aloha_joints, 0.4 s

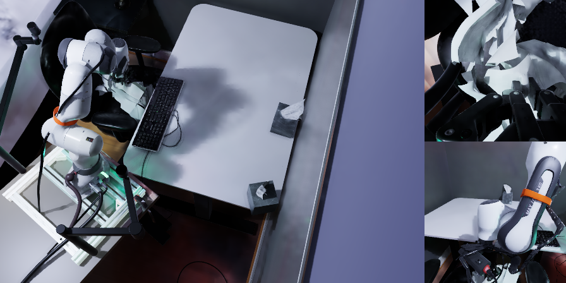R joints 18 38 13 -122 1 160 129, 472 315 -23, -6 16 -99, 97 -23 -9, 10. Camera -188 -884 1710, 35 29 -89, 64 -77 0
[0.306, 0.667, 0.227, -2.122, 0.019, 2.798, 2.258, 0.12]

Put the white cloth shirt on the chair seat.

[0.409, 0.922, 0.163, -1.962, 0.015, 2.891, 2.321, 0.00]
